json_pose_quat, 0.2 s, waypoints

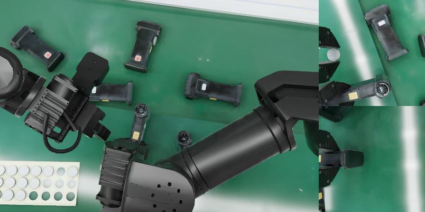R 259 84 67, 34 -2 -94, 6 100 0, 28. L 275 178 100, 0 0 -100, -35 -94 0, 25. Camera 157 6 810, 27 4 -96, 14 -99 0
{"right": {"position": [0.259, 0.084, 0.067], "rotation": [0.174, 0.031, 0.984, -0.006], "gripper": 0.028}, "left": {"position": [0.275, 0.178, 0.100], "rotation": [0.000, 0.984, -0.179, -0.002], "gripper": 0.025}}

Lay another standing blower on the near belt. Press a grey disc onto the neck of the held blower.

{"right": {"position": [0.257, 0.084, 0.067], "rotation": [0.173, 0.032, 0.984, -0.006], "gripper": 0.000}, "left": {"position": [0.304, 0.148, 0.112], "rotation": [0.000, 0.998, -0.069, 0.001], "gripper": 0.019}}
